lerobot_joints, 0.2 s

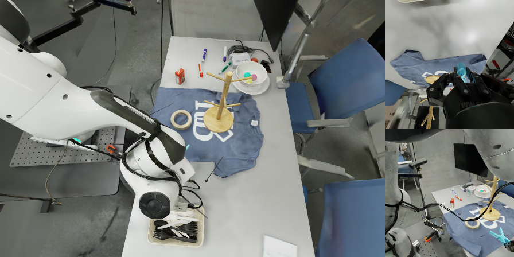R joints -49 25 14 -122 28 129 -134, 465 -217 123, 8 50 -86, -97 22 3, 33. Camera 521 -421 856, 3 45 -89, 100 -6 0
{"j1.pos": -49.2, "j2.pos": 25.2, "j3.pos": 14.0, "j4.pos": -122.0, "j5.pos": 27.6, "j6.pos": 128.7, "j7.pos": -134.4, "grip.pos": 37}

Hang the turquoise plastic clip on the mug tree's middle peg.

{"j1.pos": -49.0, "j2.pos": 26.0, "j3.pos": 13.9, "j4.pos": -120.6, "j5.pos": 28.9, "j6.pos": 127.4, "j7.pos": -127.4, "grip.pos": 35}
